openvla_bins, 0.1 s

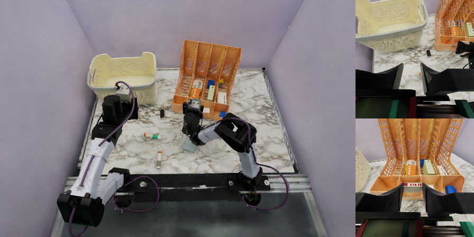R 93 -77 1007, 25 -84 49, 97 20 -14, 52. L -219 -54 858, 13 -55 83, 99 12 -7, 53. Camera 944, 0 -50 -86

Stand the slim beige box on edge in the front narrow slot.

128 128 128 128 128 128 146 128 128 128 128 128 128 155
